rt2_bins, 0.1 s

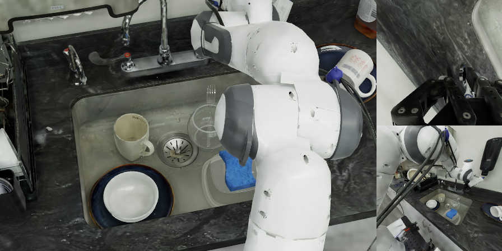R 787 -143 103, 43 -2 -90, -76 53 -38, 28. Camera -208 169 1165, 57 -11 -82, -19 -98 0

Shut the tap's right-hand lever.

0 128 128 128 128 128 128 175
